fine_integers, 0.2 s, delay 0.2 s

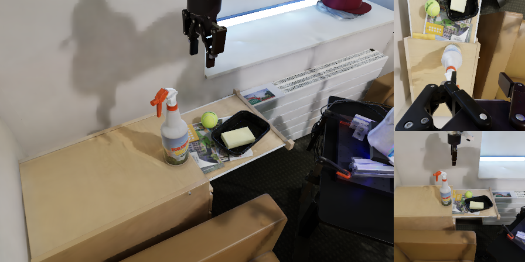R 580 218 392, 0 7 -100, -80 60 4, 71. Camera 376 780 762, 25 -64 -72, -93 -36 0
58027,21802,39241,-13957,27785,971,7067

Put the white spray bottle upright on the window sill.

66726,24846,35263,-19909,24378,-31,6453
